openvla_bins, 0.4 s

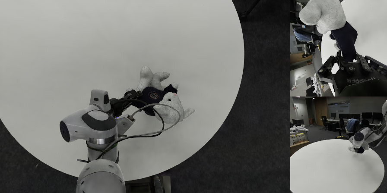R -35 3 1096, 63 -31 71, -49 56 67, 49. Camera 1243, 0 -13 -99

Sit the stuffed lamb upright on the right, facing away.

156 134 156 150 171 106 27
